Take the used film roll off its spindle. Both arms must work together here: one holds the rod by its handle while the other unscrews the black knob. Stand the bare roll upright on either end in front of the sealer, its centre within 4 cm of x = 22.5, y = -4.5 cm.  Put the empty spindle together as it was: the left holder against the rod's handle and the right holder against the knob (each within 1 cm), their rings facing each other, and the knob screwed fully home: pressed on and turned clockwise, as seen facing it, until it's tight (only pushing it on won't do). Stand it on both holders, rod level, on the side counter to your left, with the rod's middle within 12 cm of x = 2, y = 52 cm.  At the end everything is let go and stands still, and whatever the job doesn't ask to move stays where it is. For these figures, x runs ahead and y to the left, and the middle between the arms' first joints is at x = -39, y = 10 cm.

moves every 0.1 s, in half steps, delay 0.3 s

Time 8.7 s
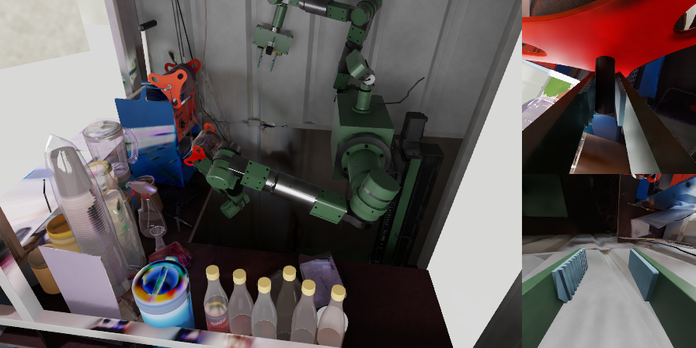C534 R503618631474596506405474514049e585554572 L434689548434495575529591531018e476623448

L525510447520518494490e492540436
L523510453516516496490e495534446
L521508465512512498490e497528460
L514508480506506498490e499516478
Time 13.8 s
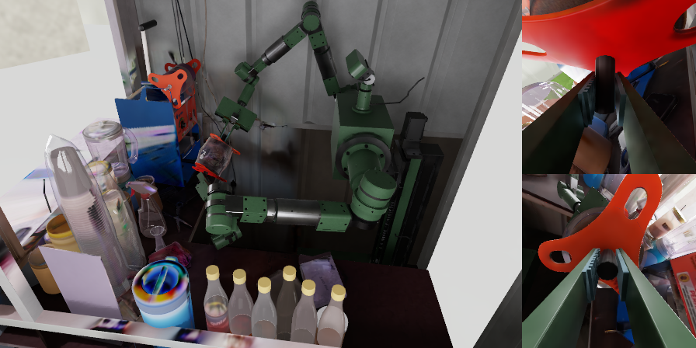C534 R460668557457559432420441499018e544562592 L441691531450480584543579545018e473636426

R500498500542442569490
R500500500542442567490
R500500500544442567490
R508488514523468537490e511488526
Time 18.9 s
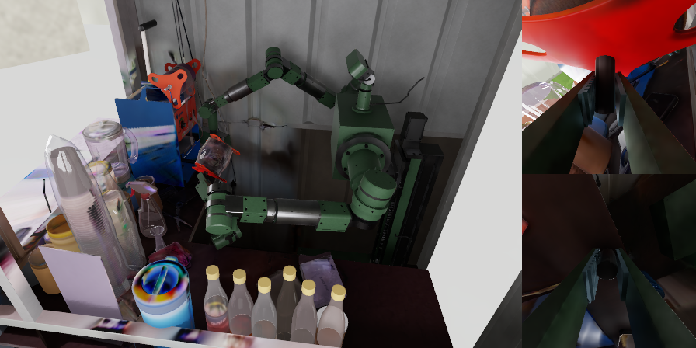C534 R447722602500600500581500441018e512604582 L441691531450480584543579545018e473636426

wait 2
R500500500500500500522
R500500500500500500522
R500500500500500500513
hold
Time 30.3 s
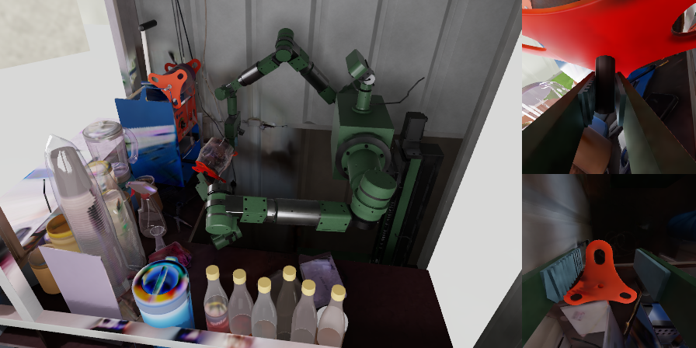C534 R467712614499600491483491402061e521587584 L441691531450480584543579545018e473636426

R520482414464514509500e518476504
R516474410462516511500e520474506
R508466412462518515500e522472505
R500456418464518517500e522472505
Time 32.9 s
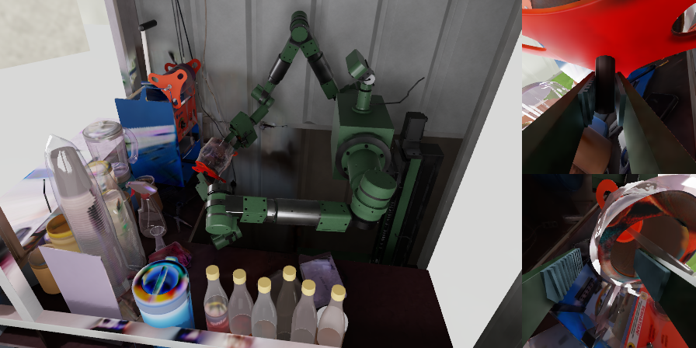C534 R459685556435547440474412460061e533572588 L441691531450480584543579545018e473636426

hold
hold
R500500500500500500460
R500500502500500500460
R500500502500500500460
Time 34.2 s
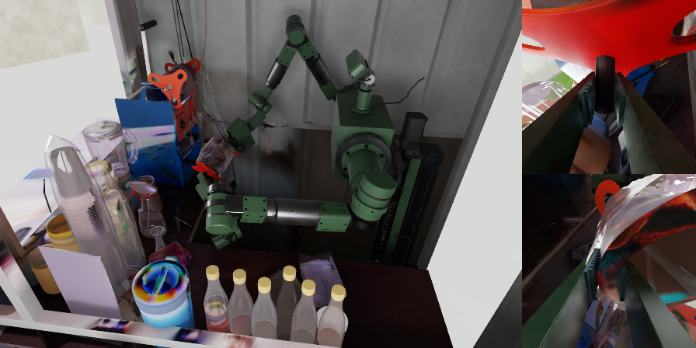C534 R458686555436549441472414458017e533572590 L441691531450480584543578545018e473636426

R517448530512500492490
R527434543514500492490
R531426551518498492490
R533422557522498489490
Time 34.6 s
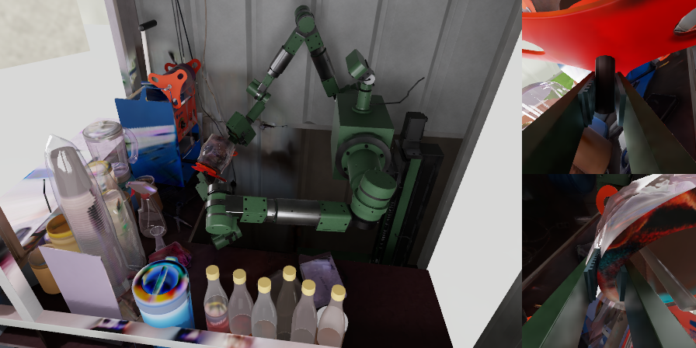C534 R461679559440560447466421448016e545562596 L441691531450479584543578545018e473636426

R531422555526498487490
R527422549528498487490
R525424545532498485490
R525424545534500483490
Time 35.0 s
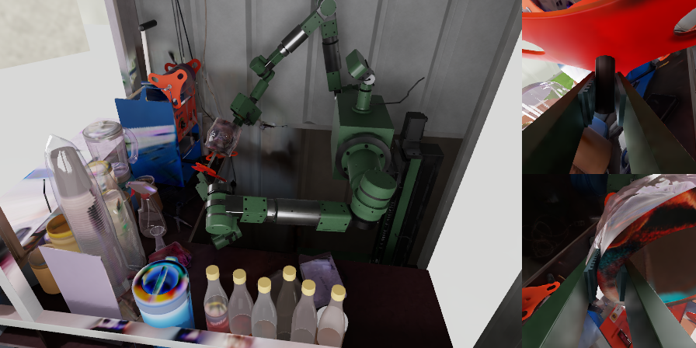C534 R468663570447573457459433438016e564553596 L441691531450479584543578545018e473636426

R521430536534498481490e541512441
R515438528532498481490e519508470
R506466514518500492490
R502492504
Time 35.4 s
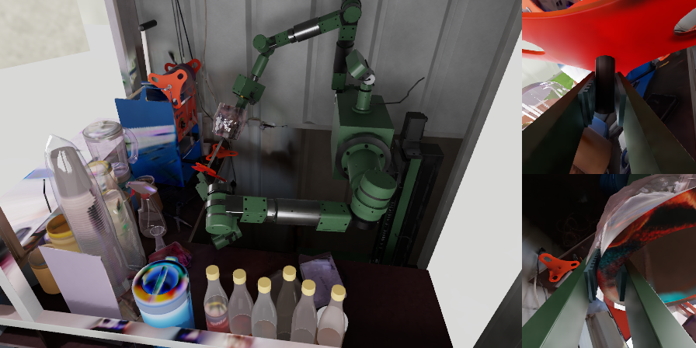C534 R474648579459588475451456425016e578553578 L441691531450479584543578545018e473636426

hold
hold
hold
hold
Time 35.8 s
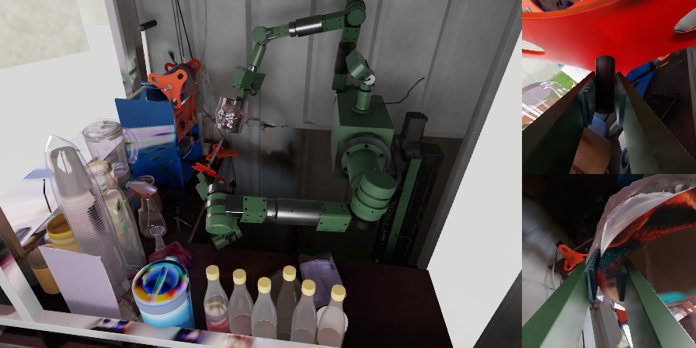C534 R475643581462591482450464421016e580554575 L441691531450479584543578545018e473636426

L498498492498498500490e500494494
L493492472490494502490e504472480
L489484444480486504490e509442462
L490474422472480505490e517420448
L494464406468476505490e528406433
L506458398466476505490e538402427
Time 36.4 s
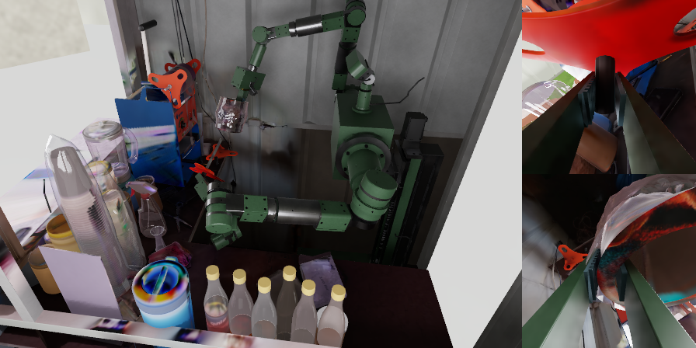C534 R475643581462591482450464421016e580554575 L439689525446485583538583540018e474629421

L522456395466476501490e548402423
L534456403470478499490e556410423
L546458419474484497490e558424429
L549464437480488494490e555438439
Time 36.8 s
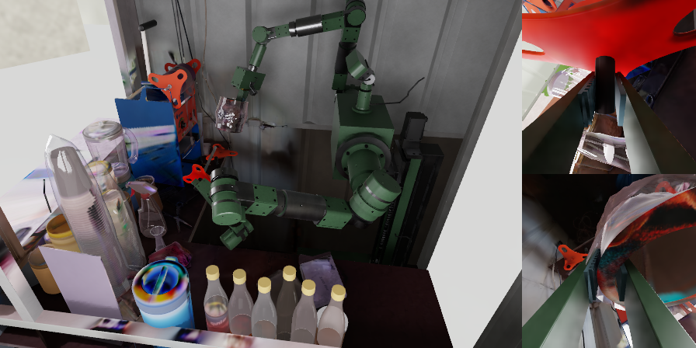C534 R475643581462591482450464421016e580554575 L441682504432504573530593523018e481611407

L541470457486492496490e543456453
L525482477492496498490e527476473
L510492492e510490490
hold
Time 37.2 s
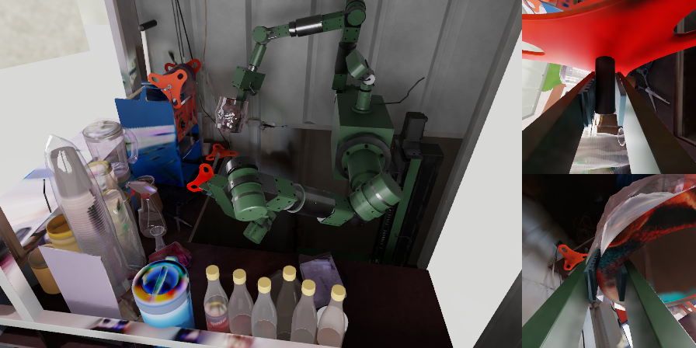C534 R475643581462591482450464421016e580554575 L452675490426518565532594510018e491598395

hold
hold
hold
R490510504502498498490e484504500
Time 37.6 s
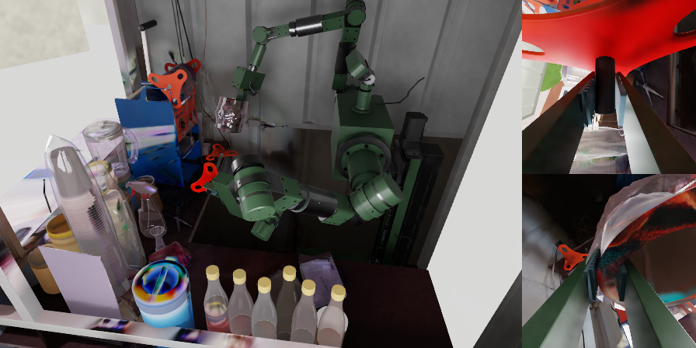C534 R475643581462591482450464421016e577555575 L453674489426519564532594509018e493595393

R462538513510496496490e446514499
R433576526518492492490e402528496
R413610532522486487490e368550497
R407642530526482485490e352570496
R413662526528480485490e354590493
R424666518526478487490e370600491
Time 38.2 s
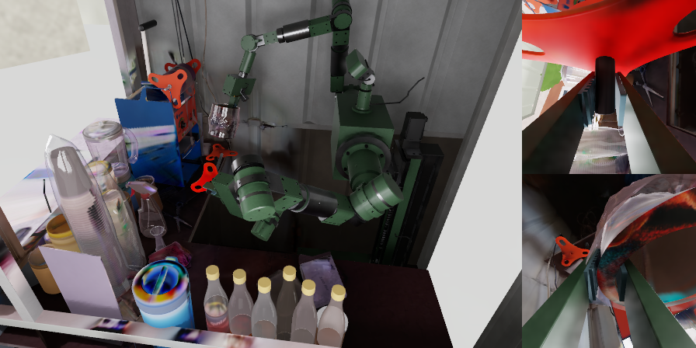C534 R461657586467594491454475415016e561562574 L453674489426519564532594509018e493595393

R442658507520478488490e392600491
R462628501514480490490e420586492
R482580498508488494490e456554495
R496532498e484520498
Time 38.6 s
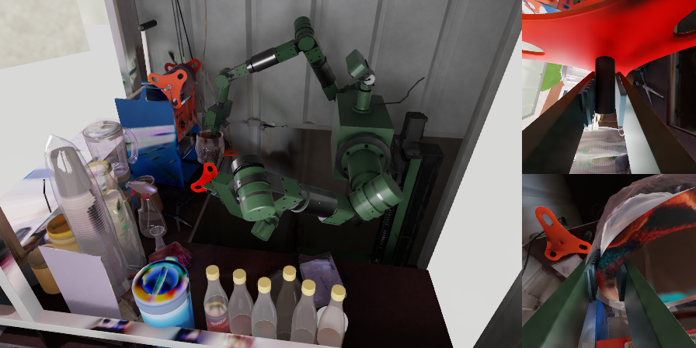C534 R444690589477597504467496406016e535578573 L453674489426519564532594509018e493595393

R500506500
hold
hold
hold
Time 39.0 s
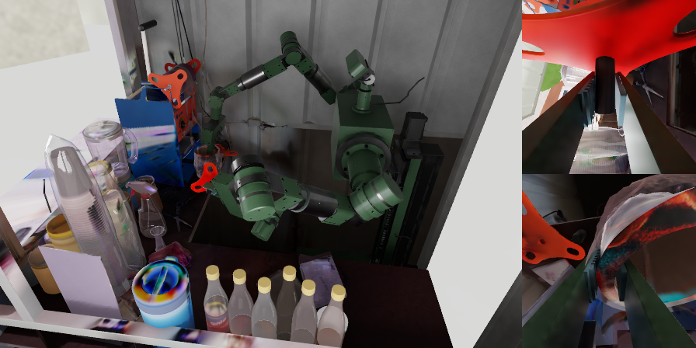C534 R442701589479598506472500404016e527587572 L453674489426519564532594509018e493595393

R500502500
R500504500
R500504500
R500504500
R500504500e500510486
R500506500e500510486
R500506498
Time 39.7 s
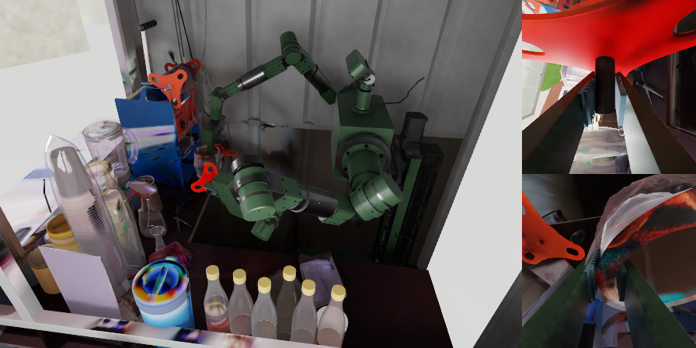C534 R442701589479598506472500404016e527588572 L453674489426519564532594509018e493595393

hold
R500504500
R500504500
R500504500
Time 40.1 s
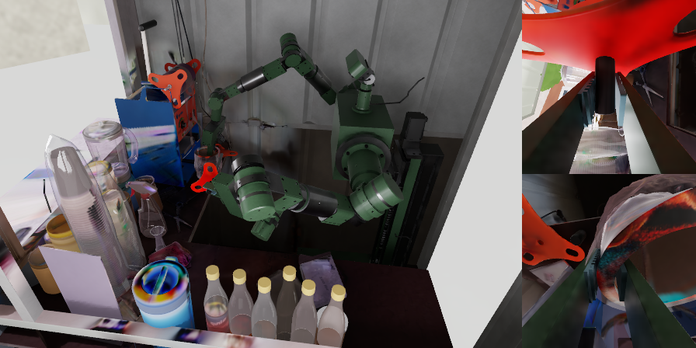C534 R442702589479598506472500404016e527589570 L453674489426519564532594509018e493595393

R500506500
R500506500
R500504500
R500504500
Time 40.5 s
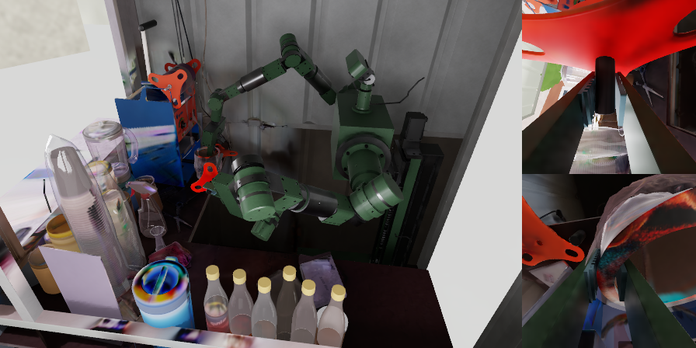C534 R442703589479598506472500404016e527589571 L453674489426519564532594509018e493595393

R500504500
R500500500
hold
hold
hold
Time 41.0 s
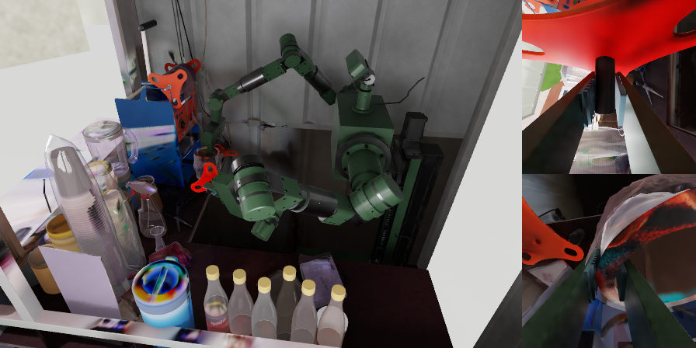C534 R441703589478597506472500404016e526589571 L453674489426519564532594509018e493595393

R500502500500500500528
R500502500500500500528
R500500500500500500518
hold
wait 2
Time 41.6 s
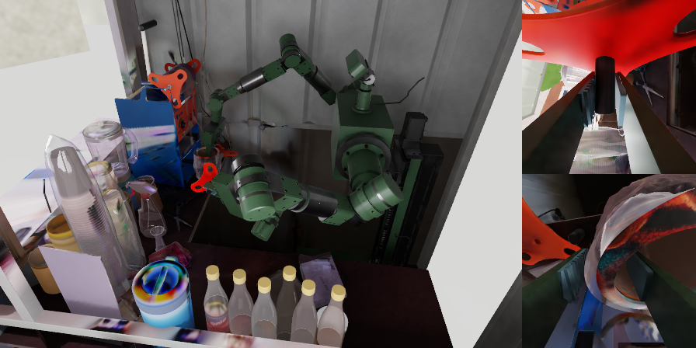C534 R441703589478597506472500404044e527589571 L453674489426519564532594509018e493595393

R500460500
R500420500
R519416532500500500517
R542426563500500500517
R525458541
R504488510
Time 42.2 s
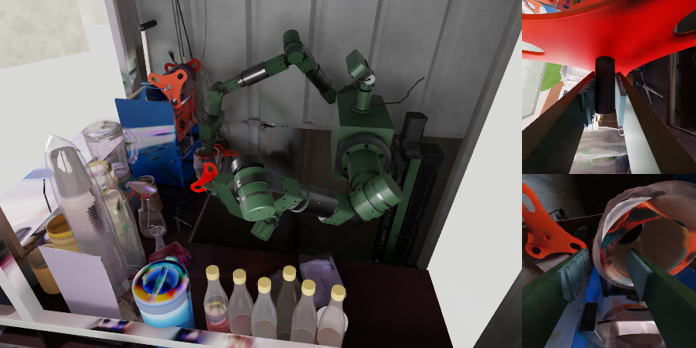C534 R443691591478597506472500404057e530584572 L453674489426519564532594509018e493595393

hold
hold
hold
R506512510500498498500e494504502
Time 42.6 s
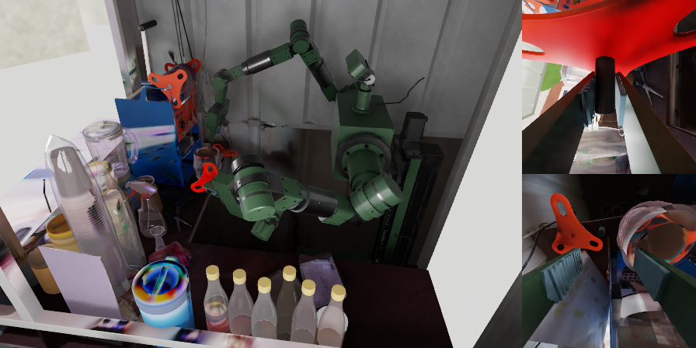C534 R446686597478597506472500404061e533579575 L453674489426519564532594509018e493595393

R525542539500494490500e478514513
R550576571498492480500e459528523
R568596586495490476500e447540529
R574594584493490476500e447544531
R566578568494492480500e455540527
R543550543496496488500e472526517
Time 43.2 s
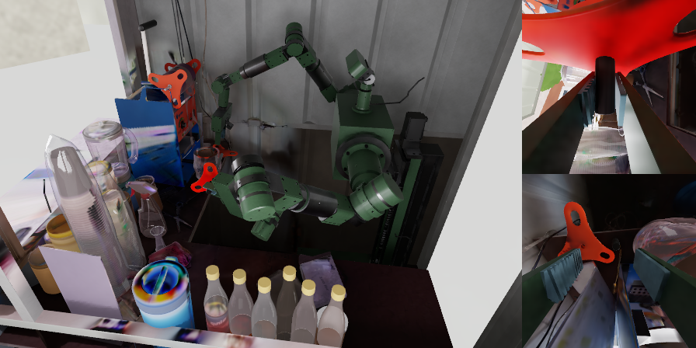C534 R455700610490599504479501402061e527583578 L453674489426519564532594509018e493595393

R518520518e490510506
R502502502
R500500500
hold
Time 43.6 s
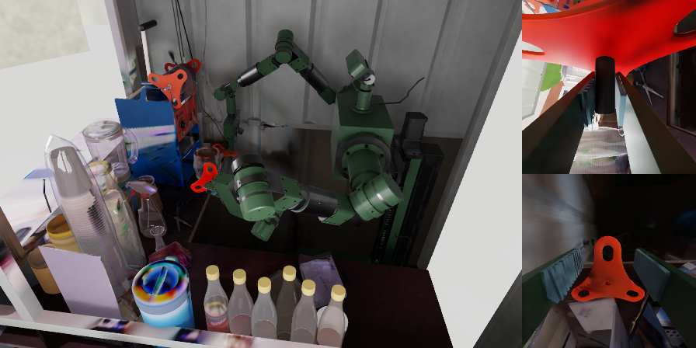C534 R466712620500600500483500402061e520589582 L453674489426519564532594509018e493595393

hold
R498522500e492512500
R498566500e474538503
R502574498e472542505
R504538498e486520502
R502508500
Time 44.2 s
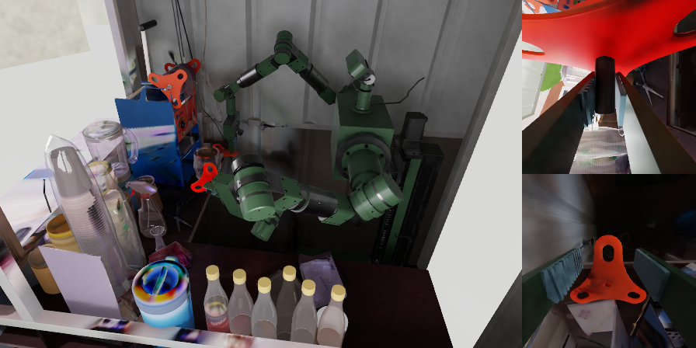C534 R464717620499600500483500402061e518591583 L453674489426519564532594509018e493595393

hold
hold
hold
R498500500500498500460
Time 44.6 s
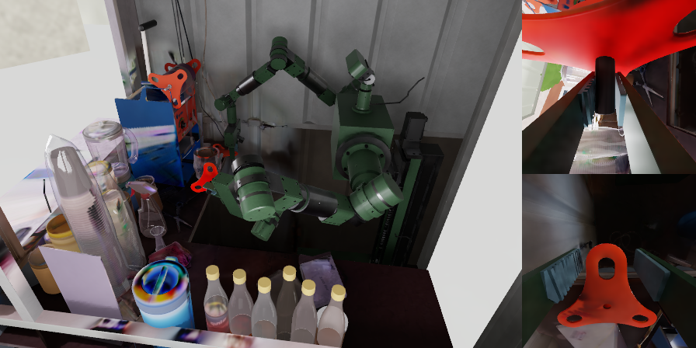C534 R466723620500600500483500402061e516596583 L453674489426519564532594509018e493595393

R500500500500498500460
R500500500500500500460
R500500500500500500460
R500500500500500500460
R500500500500500500460
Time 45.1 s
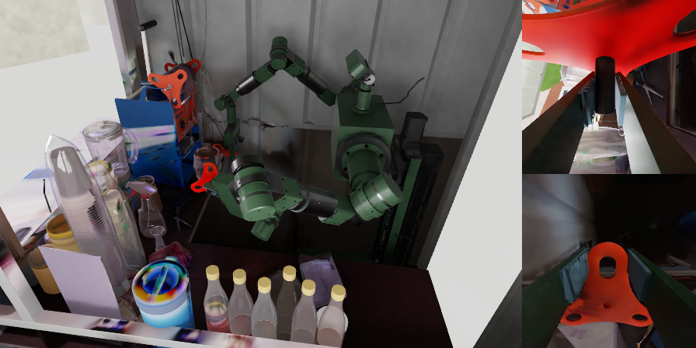C534 R465722620500600500483500401042e516595583 L453674489426519564532594509018e493595393

R500466500
R500430500
R524414497
R554408493e566414498
R566408490e578410500
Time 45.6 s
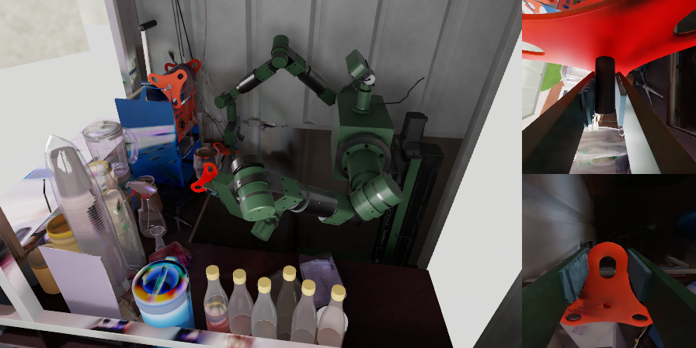C534 R465716620500600499483500401042e520590583 L453674489426519564532594509018e493595393

R568410488
R572412492
R572414490
R540448493e556460497
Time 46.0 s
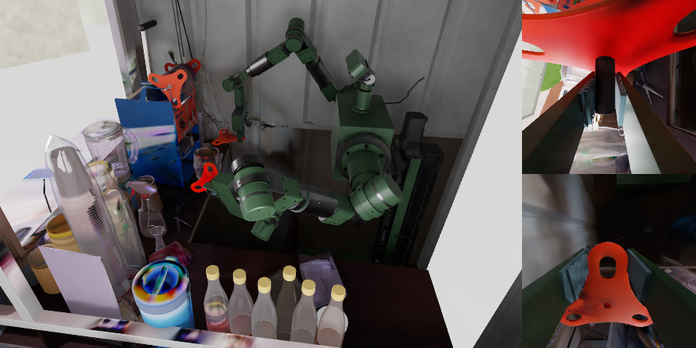C534 R479696618500600500483500401042e533575581 L453674489426519564532594509018e493595393

R506486498e516484510
hold
hold
hold
